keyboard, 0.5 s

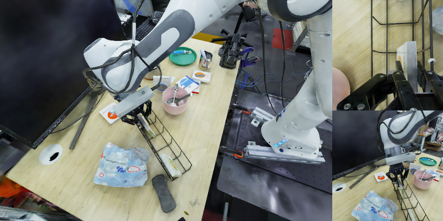R -87 588 351, 36 91 -22, -82 20 -54, 23. Camera 684, 0 82 58, 100 0 0

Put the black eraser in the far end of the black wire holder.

> d8 r41 s28 e1 j3 z6
